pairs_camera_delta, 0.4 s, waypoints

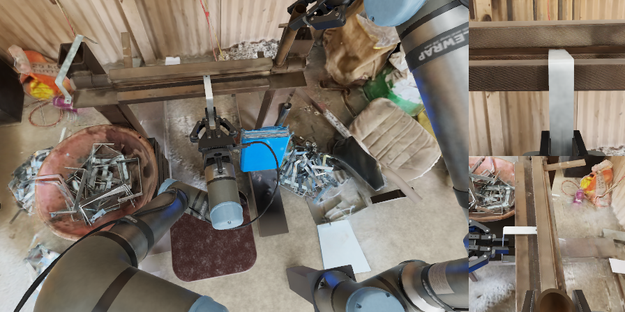R 125 -286 477, -70 18 69, -6 -98 19, 31. L -69 -126 674, -16 -90 40, 99 -13 11, 18. Camera 1286, 6 -34 -94

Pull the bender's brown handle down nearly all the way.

R: position x=+0 y=+0 z=+0 rotation rx=+0.0 ry=-0.1 rz=+0.0 grip=+1 | L: position x=-2 y=-7 z=+5 rotation rx=+2.3 ry=-0.4 rz=+0.3 grip=-18
